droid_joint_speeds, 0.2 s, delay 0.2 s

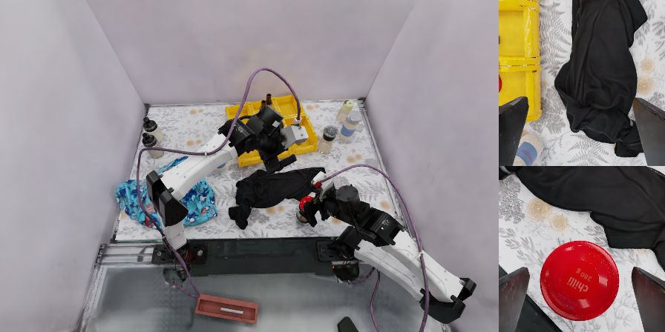R joints 44 20 29 -42 -1 1, 136 -171 147, 60 59 -53, 70 -72 -1, 87. L joints -52 104 111 -58 9 22, 263 -57 255, 26 -59 -77, -96 -26 -13, 90. Camera -188 19 949, 51 2 -86, -1 -100 -3

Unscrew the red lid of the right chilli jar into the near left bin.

[-0.63, 0.15, 0.71, -0.56, -0.37, -0.25, 0.02, 0.00, 0.00, 0.03, -0.01, 0.01, 0.02, 0.00]
